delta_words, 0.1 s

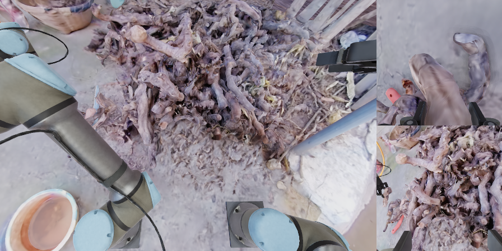R 281 222 256, -59 61 53, 81 49 33, 88. L -670 636 465, 3 90 -42, -11 43 90, 53. Camera 803, 1 89 45, 100 -1 0

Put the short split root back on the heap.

R right 0 tipaway 0 L right 39 up 28 away 13 tipaway 2 ccw 1 tipleft 2 close 39
